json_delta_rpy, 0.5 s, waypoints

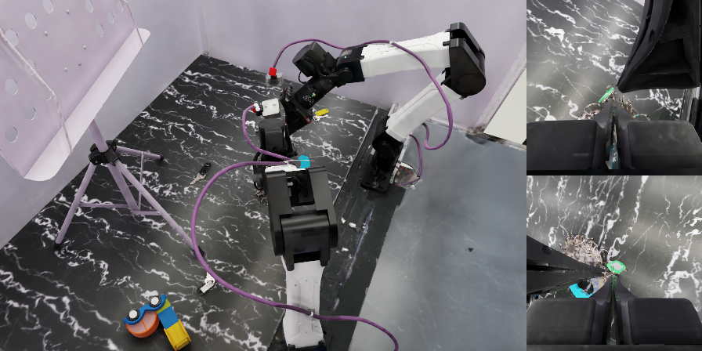R 269 -200 120, 55 45 -70, 33 -89 -31, 2. L 265 -171 107, 31 -89 -35, -86 -42 31, 2. Camera -4 472 844, 28 -55 -79, -89 -45 0

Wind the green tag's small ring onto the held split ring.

{"right": {"position": {"x": -2.6, "y": -13.7, "z": -4.6}, "rotation": {"roll": -5.3, "pitch": 3.9, "yaw": -1.4}, "grip": 0.00}, "left": {"position": {"x": 2.5, "y": 3.4, "z": -1.5}, "rotation": {"roll": 5.0, "pitch": -9.9, "yaw": -2.4}, "grip": 0.00}}
